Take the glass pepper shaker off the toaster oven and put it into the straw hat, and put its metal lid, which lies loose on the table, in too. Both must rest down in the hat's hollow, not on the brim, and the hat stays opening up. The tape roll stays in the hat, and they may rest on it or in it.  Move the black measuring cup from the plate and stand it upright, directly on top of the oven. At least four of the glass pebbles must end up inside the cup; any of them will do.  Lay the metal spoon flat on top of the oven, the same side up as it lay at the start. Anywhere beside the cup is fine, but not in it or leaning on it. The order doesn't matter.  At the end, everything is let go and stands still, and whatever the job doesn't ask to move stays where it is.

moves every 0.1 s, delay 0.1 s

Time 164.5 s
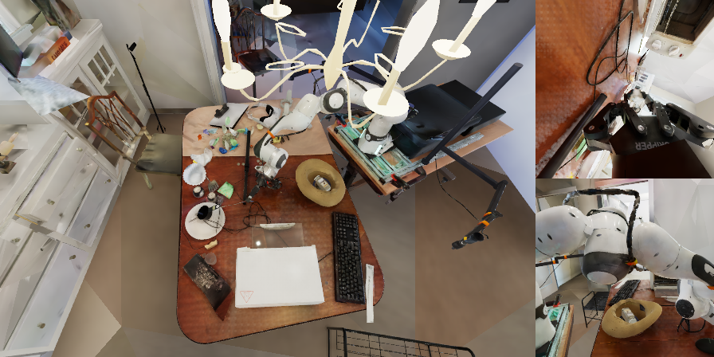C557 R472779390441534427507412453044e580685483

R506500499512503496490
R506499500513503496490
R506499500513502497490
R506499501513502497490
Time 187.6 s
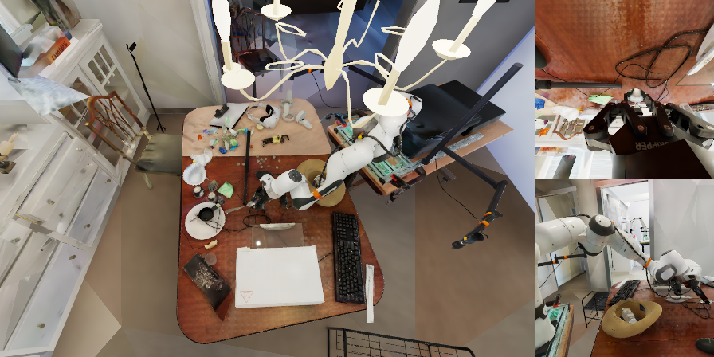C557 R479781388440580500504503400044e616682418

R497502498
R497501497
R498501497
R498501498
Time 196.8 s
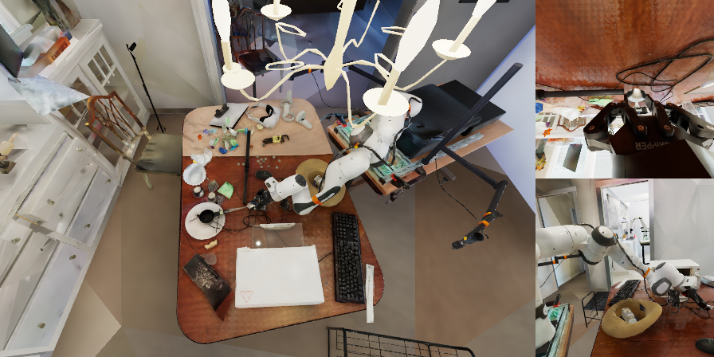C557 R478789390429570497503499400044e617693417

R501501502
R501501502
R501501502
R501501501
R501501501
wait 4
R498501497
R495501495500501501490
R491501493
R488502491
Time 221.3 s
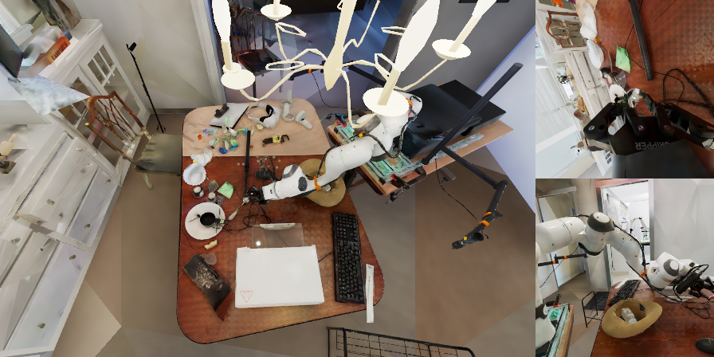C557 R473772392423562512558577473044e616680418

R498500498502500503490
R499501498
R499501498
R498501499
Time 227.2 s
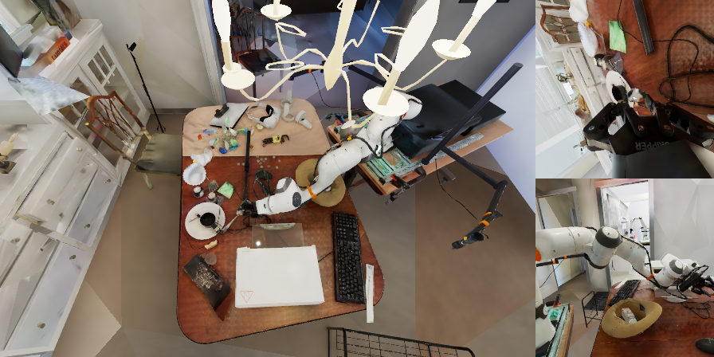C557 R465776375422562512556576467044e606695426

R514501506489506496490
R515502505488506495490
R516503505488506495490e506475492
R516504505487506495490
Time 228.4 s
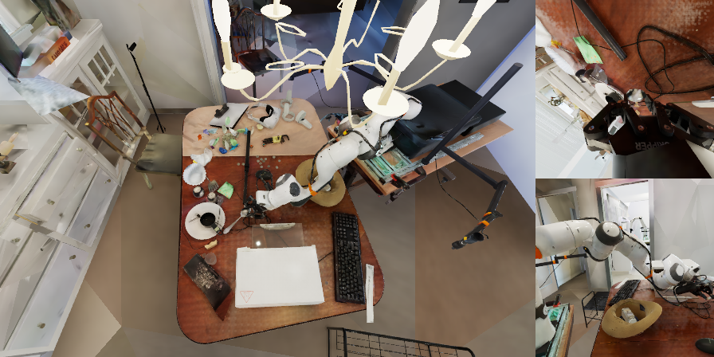C557 R470783376430571499555553436044e604689427

R511504504484505494490
R511504504485505494490
R511504504485505495490
R512504503485505495490
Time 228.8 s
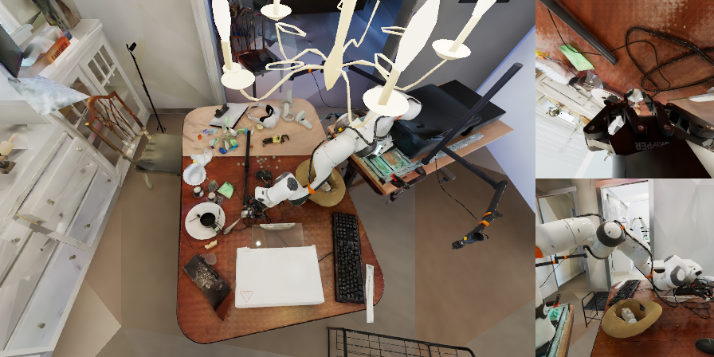C557 R471785376433574491554540426044e602688430

R512505503485505495490
R512506503486505494490
R512505504486505494490
R512505504486505495490
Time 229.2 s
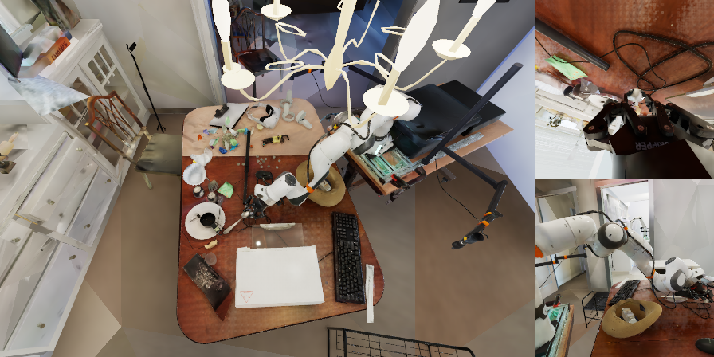C557 R471787375436575483551526418044e599687433

R513505504486505495490
R513506504487504495490
R514507503487504495490
R511506502490503496490
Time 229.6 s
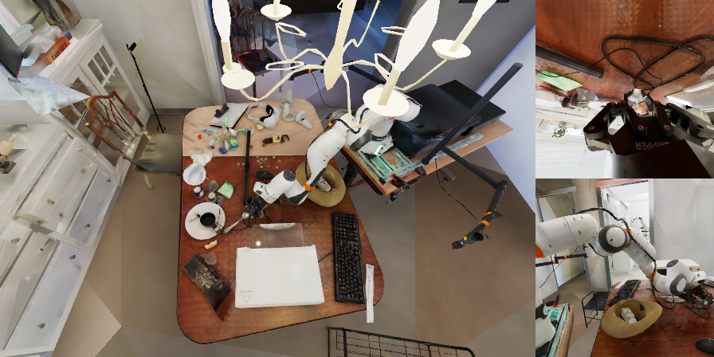C557 R472789375438574475547510412044e596688437

R509506501492502497490
R505505497496500498490
R502504494
R501504494
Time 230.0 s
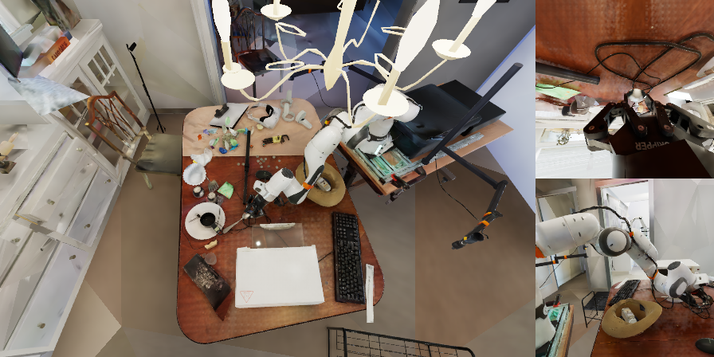C557 R472789375439574471544501410044e593688441

R500506494
R499508494
R498509494
R497510494
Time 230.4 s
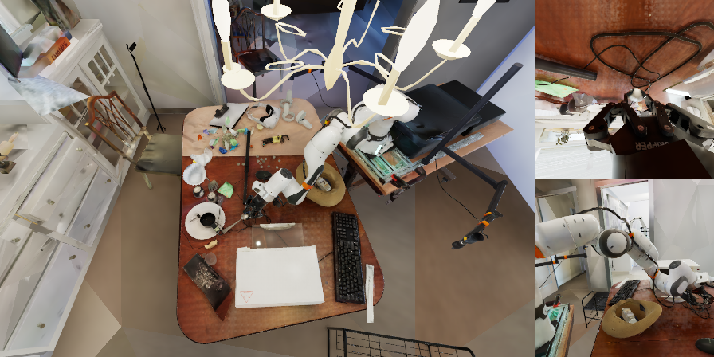C557 R470788373439574470544500410044e593690441

R497510494
R496510494
R498510495
R500510496
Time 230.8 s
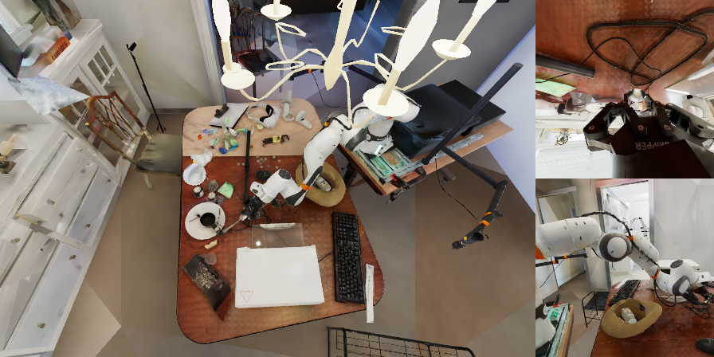C557 R468788372439574470544500410044e593693441

R503510497
R504510498
R505509499
R506509499
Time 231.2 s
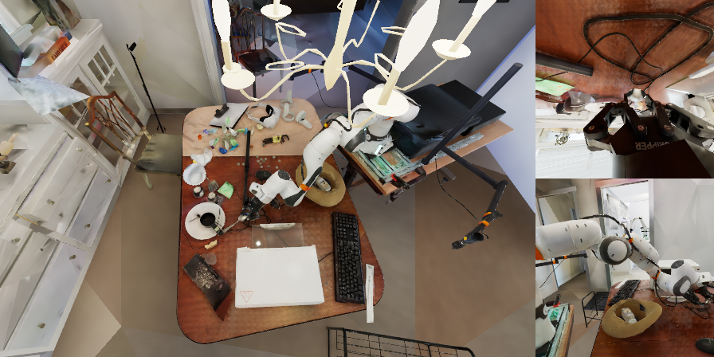C557 R467788371439573470544500410044e593695442

R505508499
R505505498
R503502498
R502500498
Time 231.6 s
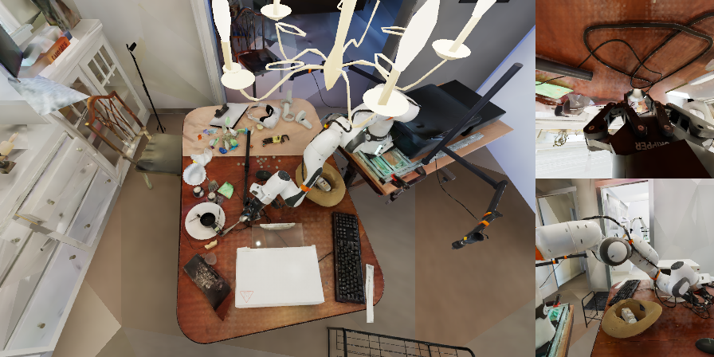C557 R468791371440574470545501411044e594696441

R500499500
R499499502
R499499502
R499499502
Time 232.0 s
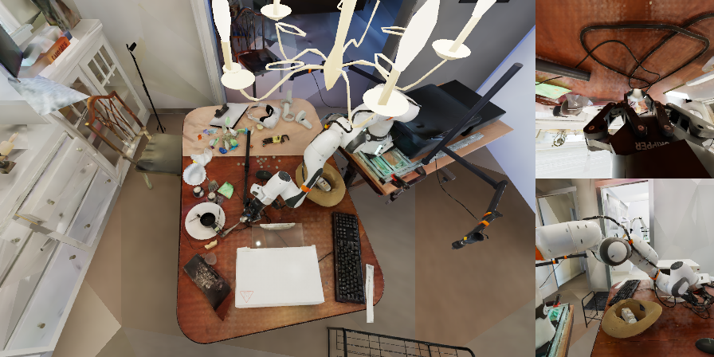C557 R469791371440574470546501411044e594696441

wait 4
R500498500
R499496500499501501490
R498494501498501502490
R497492501497501503490
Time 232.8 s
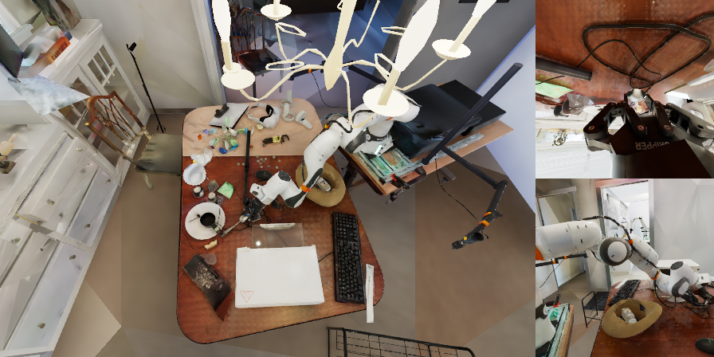C557 R468790371440574470545501411044e594696441

R497491501497501503490
R497491502497501503490
R498490504497500503490
R498488506497500503490
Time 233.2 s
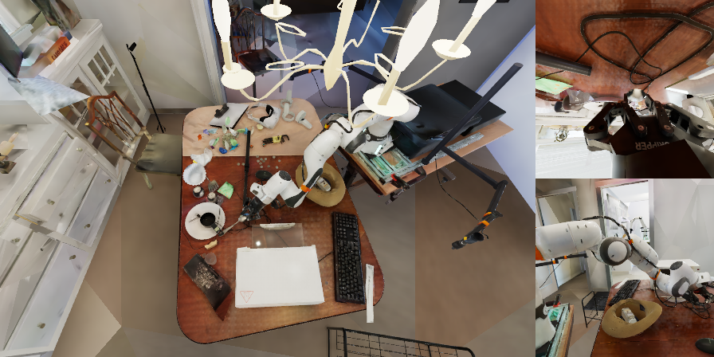C557 R467787370437571468545501411044e594696441

R500488508497501502490
R502487509
R505487510
R508488511
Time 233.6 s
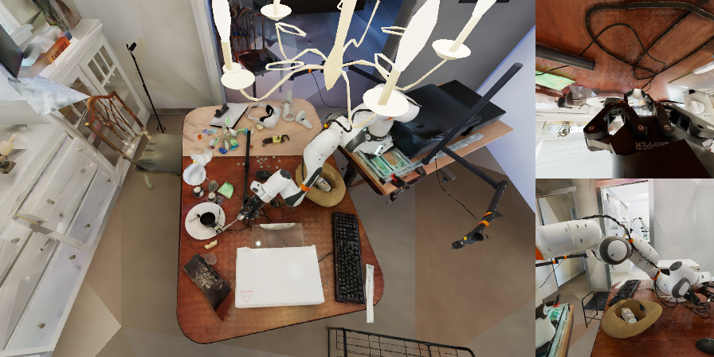C557 R466785372434568468545501410044e593695441

R511489513
R514491515
R517493516
R519494517
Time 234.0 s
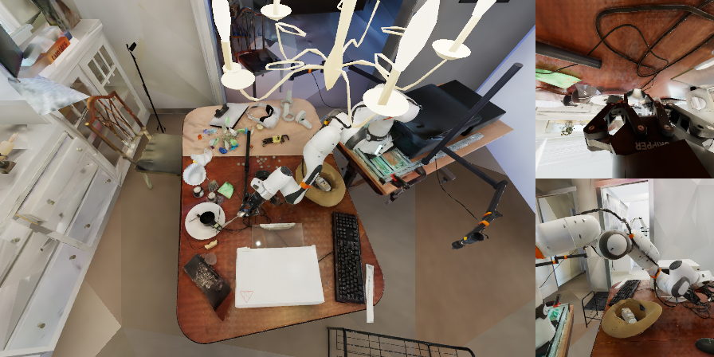C557 R466783375434568468543500410044e593690442

R520495518501499498490
R521495518
R521495518
R521494518
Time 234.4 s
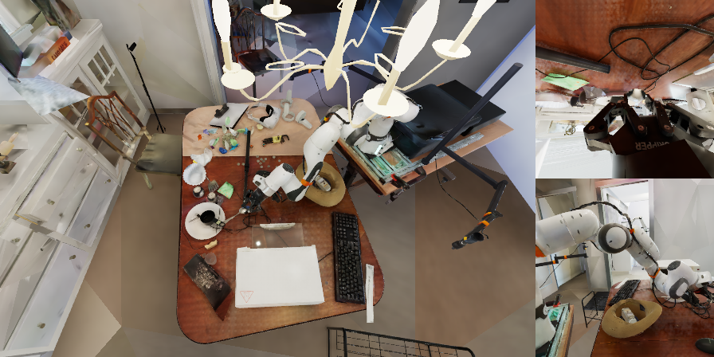C557 R468782380434568469542500409044e592684443

R520494518501499498490
R519493518501498497490
R518493517501498497490
R517492517501498497490
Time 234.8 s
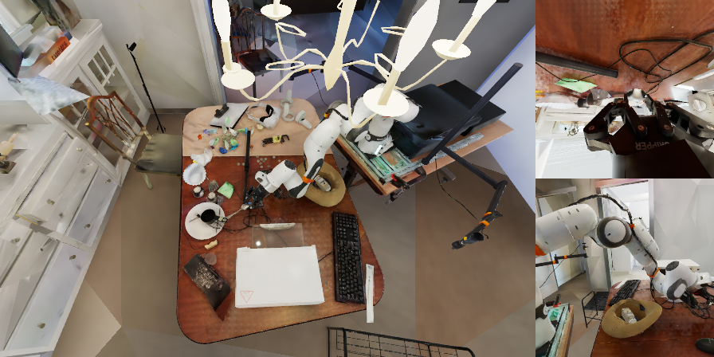C557 R471782386434569471541500409044e592679444

R516492517501498497490
R516492516501498498490
R515492514501498498490
R515493513500497498490
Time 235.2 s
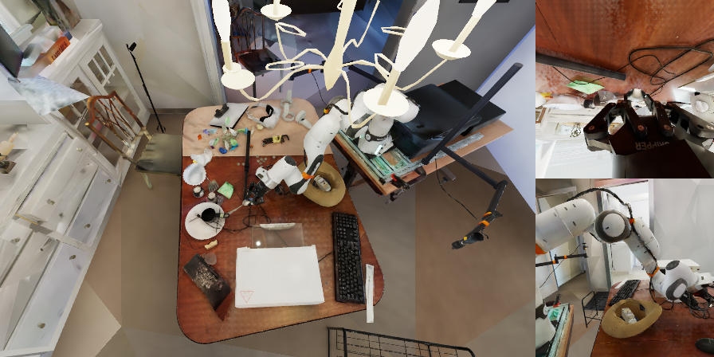C557 R472782392435571472540501408044e591674446

R515495512501497497490
R514497511501497497490
R514499509501497497490
R515501506501497496490
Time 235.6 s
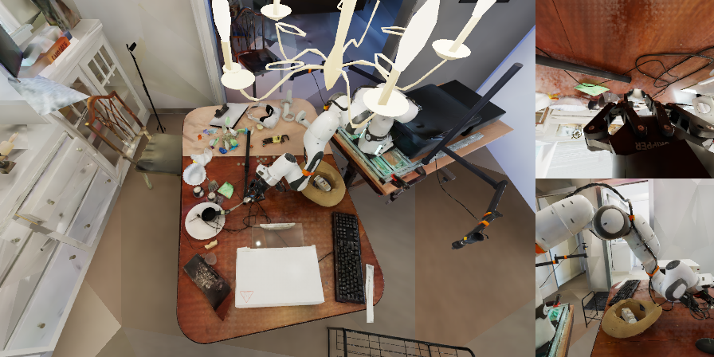C557 R473782397436572474540501408044e591671448

R515503502501497496490
R515505499502497496490
R514506497502497495490
R513506496502497495490
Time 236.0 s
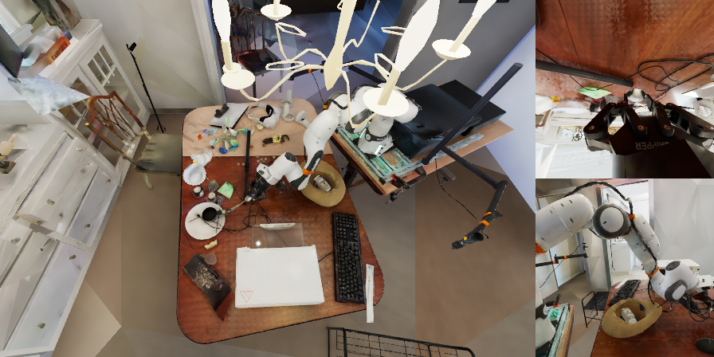C557 R475784399438574475539502408044e590671449

R512507496502497495490
R511507495503497495490
R510505495503497496490
R508503494503497496490
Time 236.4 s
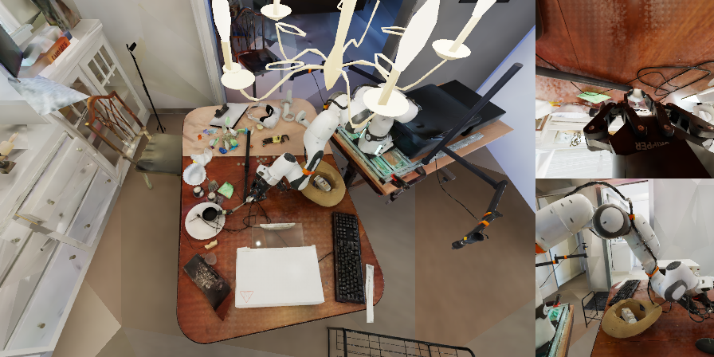C557 R477786399441577476540502408044e590671449

R506500494503497496490
R504498495503498496490
R502496496503498496490
R501496497503498496490
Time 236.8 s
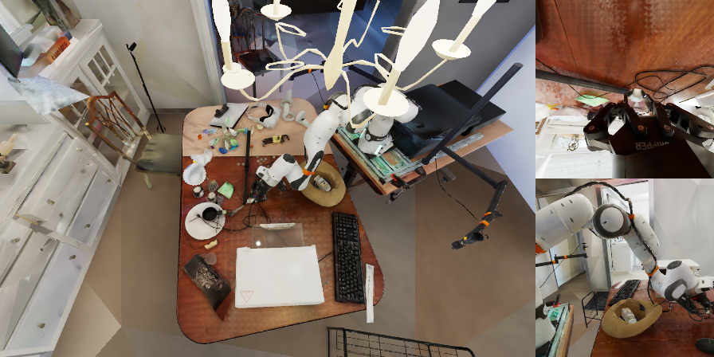C557 R478788398443579477540502408044e591670448

R502495500505497498490
R502494503506496499490
R503493505508496500490
R504493506509496500490
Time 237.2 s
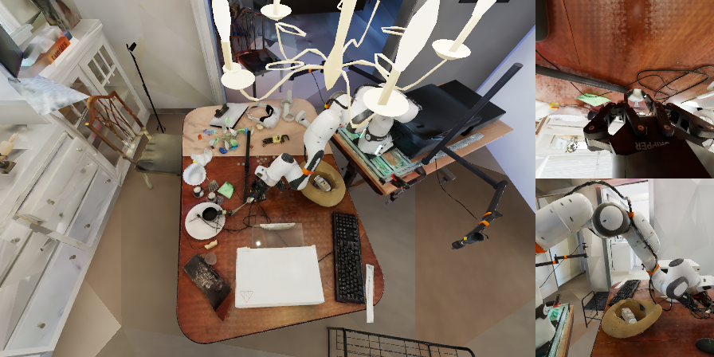C557 R477787399445581479541505409044e591669447

R505493507509495500490
R506492507509496499490
R506492508510495499490
R506490509511495500490
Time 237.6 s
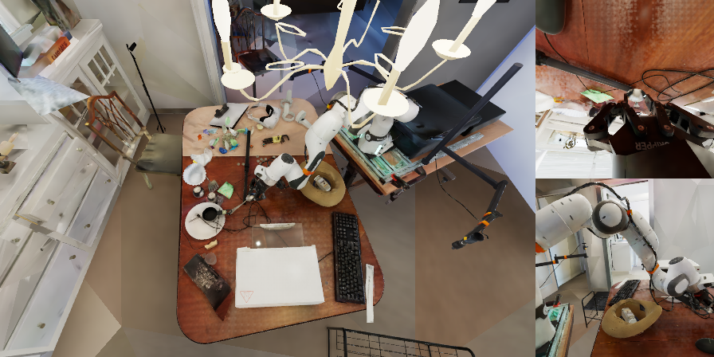C557 R476786401444581484543513411044e593669445

R506489507512493500490
R507489505513493500490
R507489503514492500490
R507489502515492501490
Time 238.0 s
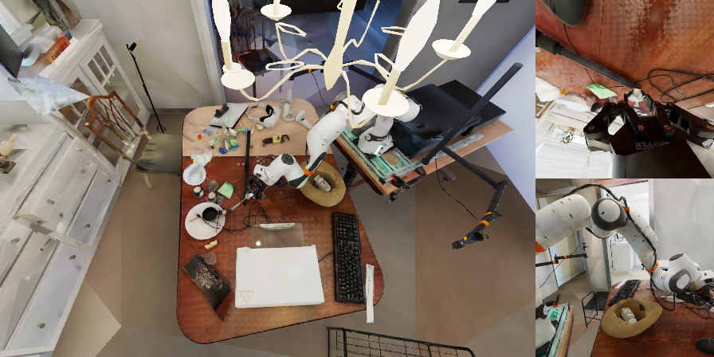C557 R475783403443581491546523414044e596667441

R506489501516491501490
R505490501516491501490
R504491502516491501490
R503491503516491501490
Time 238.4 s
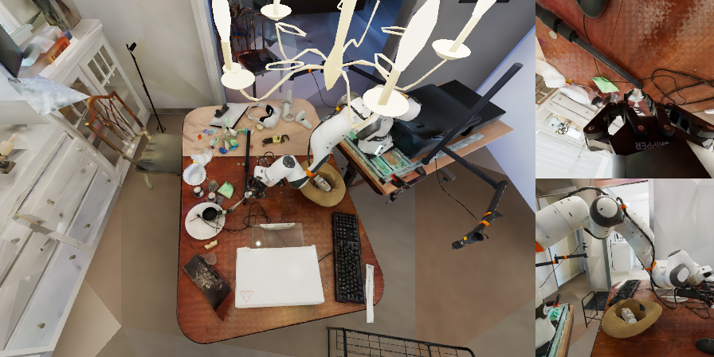C557 R474779403441581498551536422044e599666436

R503495503512493501490
R504499502508495500490
R505503501505497499490
R505506502503498499490
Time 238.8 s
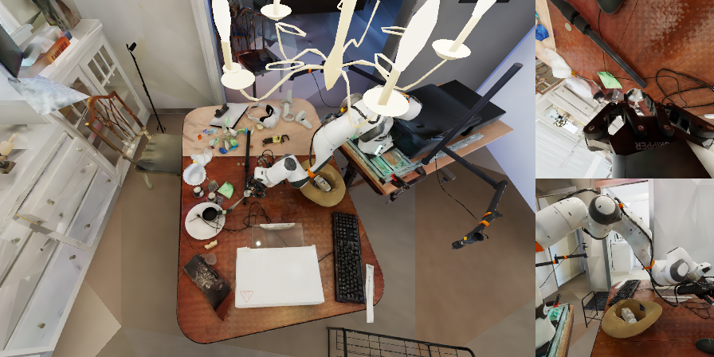C557 R474776403439579503554544428044e602665433

R505506502503498499490
R505506502503498499490
R505505501
R503503500
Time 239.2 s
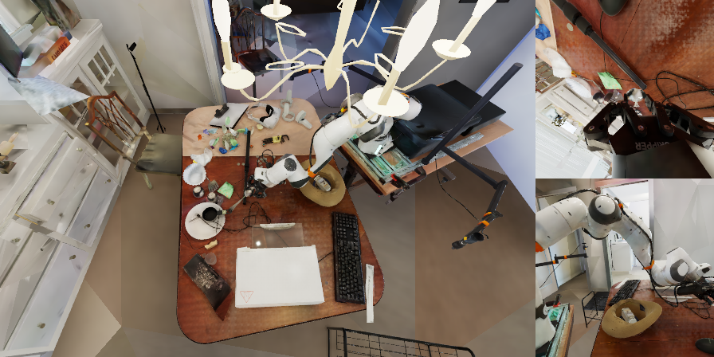C557 R474777404440580504555545430044e602665433

R502502499
hold
hold
hold
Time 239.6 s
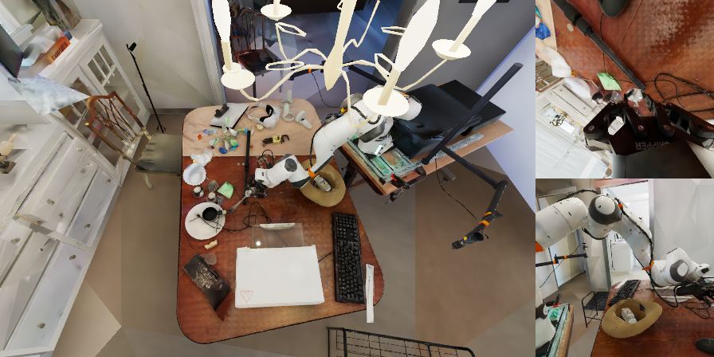C557 R475777404440580504556546431044e602666433

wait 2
R499497500503498501490
R497493501508496501490
R496490501511495502490
R495489500513494503490
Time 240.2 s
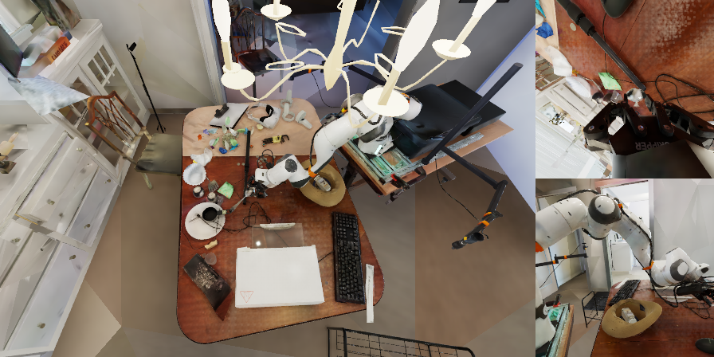C557 R475776404439579506557549434044e603665432

R494488498514493504490
R493489498515492504490
R492490498515492504490
R491491498515491503490
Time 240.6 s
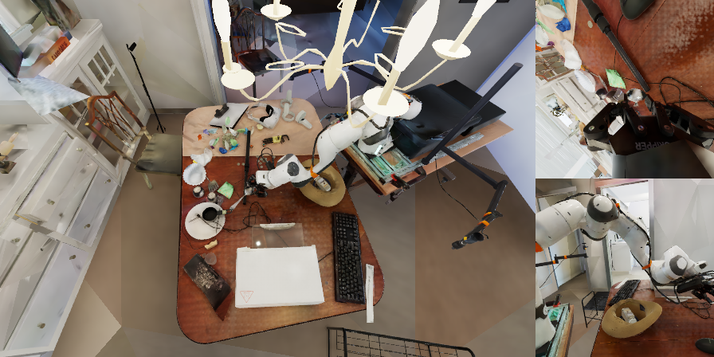C557 R475773405437576513559559444044e606665429

R490491497515491503490
R489490497515491503490
R489490497514491503490
R490491497513492503490
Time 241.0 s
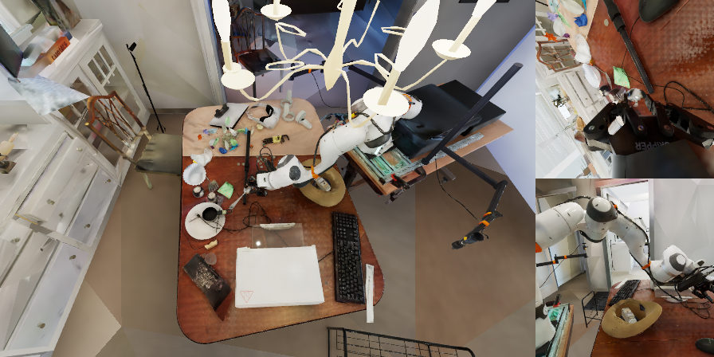C557 R473770405433572519560567457044e609667426

R492495496509494502490
R494498496506496501490
R495500496504497501490
R495500496503497500490
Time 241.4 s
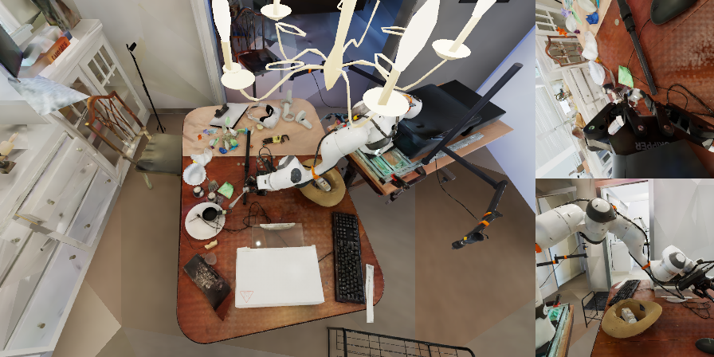C557 R472768405431569522561571465044e610668424

R495500496502497500490
R495500496502497500490
R495500497
R496501498
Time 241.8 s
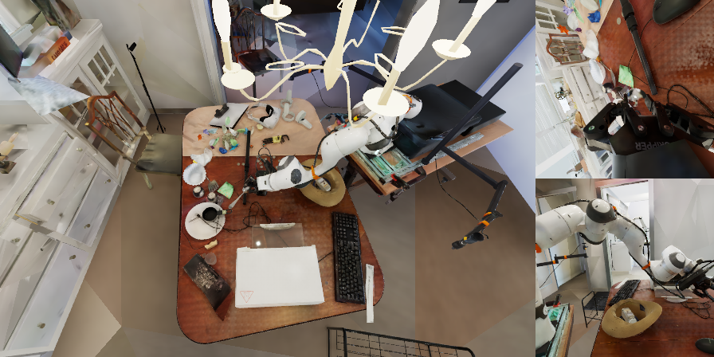C557 R472768405431569522561572467044e610668424

R497501499
R498501500
hold
hold
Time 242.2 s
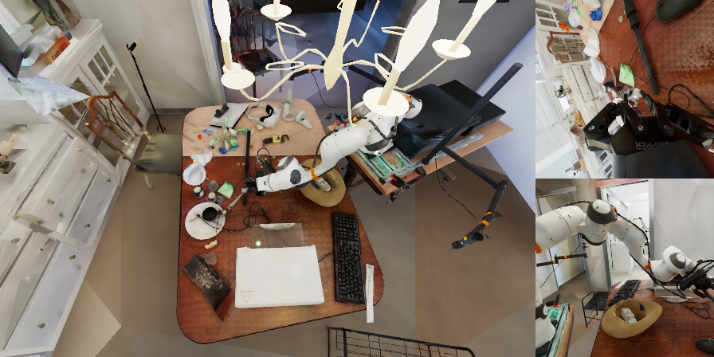C557 R471768404430568522561573469044e610669424

hold
R502501499
R502501499
R502501499
R502501499
R502501499
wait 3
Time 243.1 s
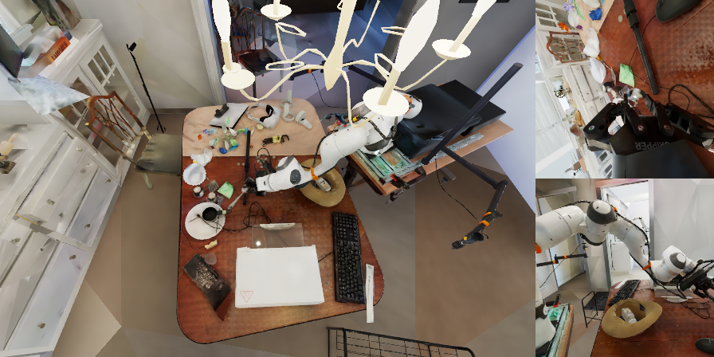C557 R471768404430568522561572468044e610669424

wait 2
R492500505500499502490
R483500509500498504490
R473500514500497506490
R465501517501495508490
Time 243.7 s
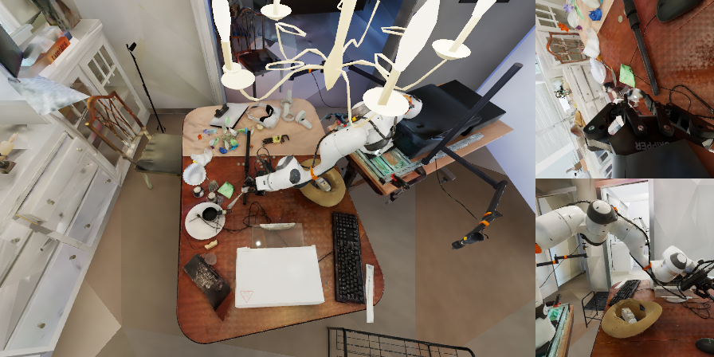C557 R469768406430568522560573468044e608671425

R461502517501494509490
R460503515502494510490
R461505508502494509490
R462506501502494509490
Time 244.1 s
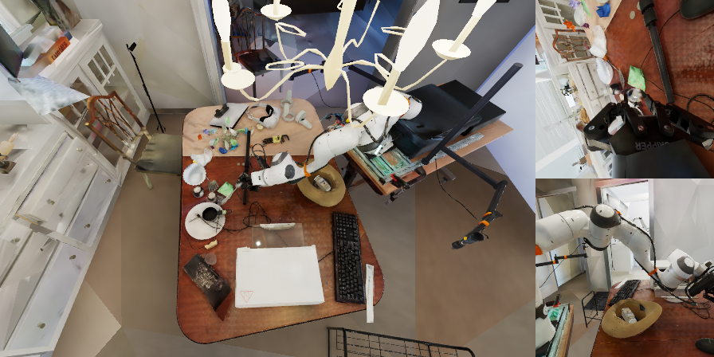C557 R460768413425564520557576470044e604676428

R465507493501494509490
R467508488501494508490
R469510485500494508490
R470511484500495508490
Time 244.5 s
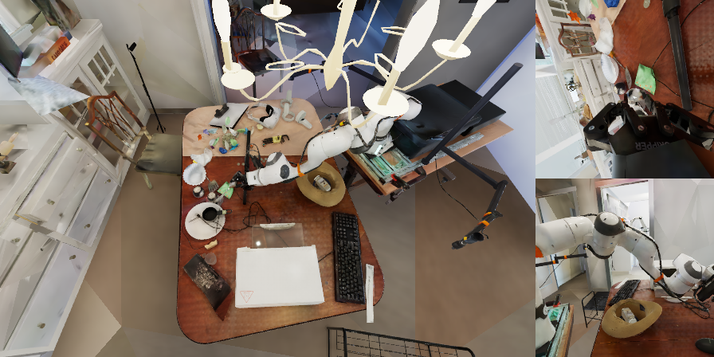C557 R452769414421559518554580474044e600684433

R472511484500496507490
R475511484501497507490
R484509482500497506490
R492507480500498505490
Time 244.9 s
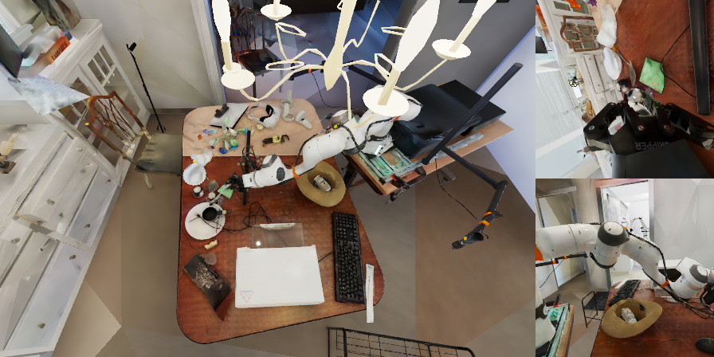C557 R445771412418555515551582476044e596693438

R498505480500498503490
R502503481
R503502483
R504502485
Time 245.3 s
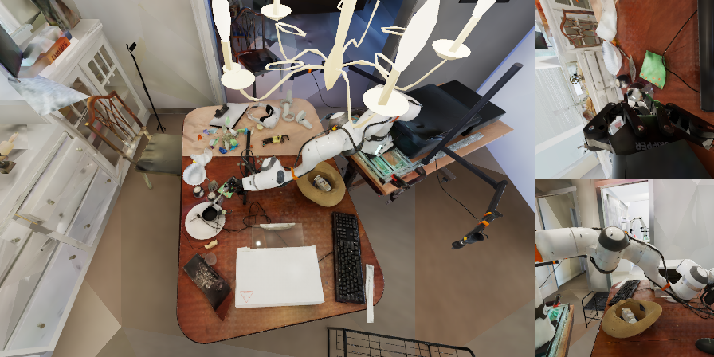C557 R444772408417554514550583477044e595697440

R505503485
R506504484e501504500
R505504487e500503500
R503504490
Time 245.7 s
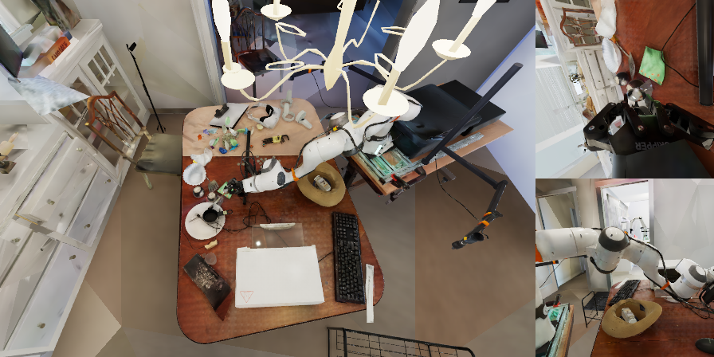C557 R444772405417554513550583477044e595698440

R503500499
R504497506
R512494510500502499490
R520490512500503497490
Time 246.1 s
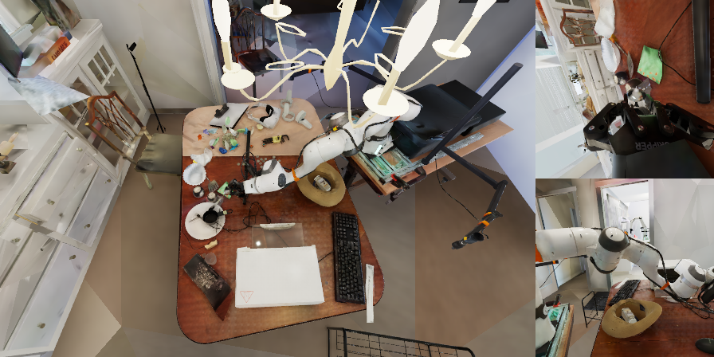C557 R445773405417554514550583476044e596696439

R529487511499504494490
R537486509499505493490
R542488506499505491490
R543492505499505491490
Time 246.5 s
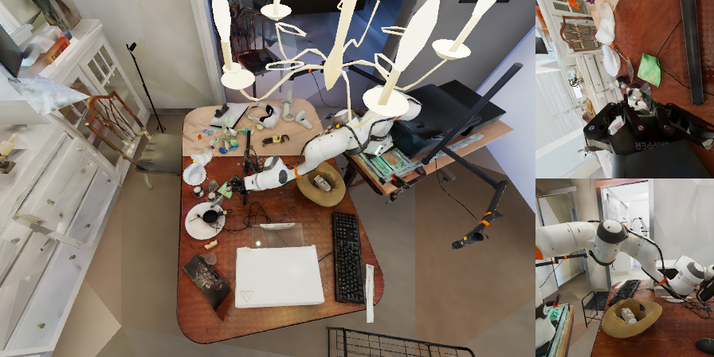C557 R449770408419557516552581473044e598689435

R537496504500503492490
R534498504501503492490
R530499504501503492490
R527499504501503493490
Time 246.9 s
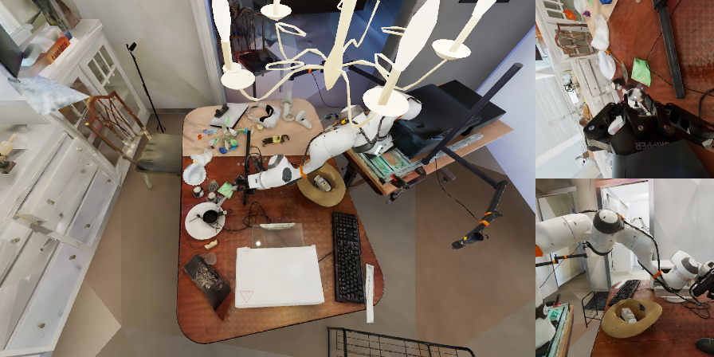C557 R456768408424562518556577470044e601679431

R522498504502502494490
R520497504502502495490
R520497503502502495490
R520497503502502495490
